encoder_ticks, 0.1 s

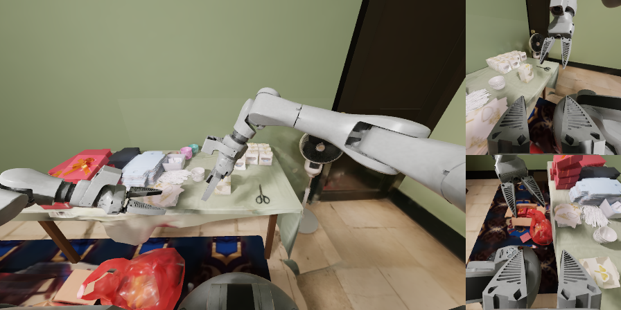R joints 11 -24 -75 -91 36 -61 55, 369 127 192, 0 50 -87, 100 0 0, 95. L joints 89 59 -27 -101 -32 21 -74, 320 294 172, 40 -76 -52, -88 -47 0, 102. Base. Camera -126 24 599, 89 0 -46, 0 -100 0
2177,1780,1190,1007,2456,1353,2675,95,3063,2717,1743,895,1689,2282,1208,102,0,0,2048

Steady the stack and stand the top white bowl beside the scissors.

2177,1780,1190,1007,2456,1353,2675,95,3063,2717,1742,895,1689,2282,1207,102,9,1,2049
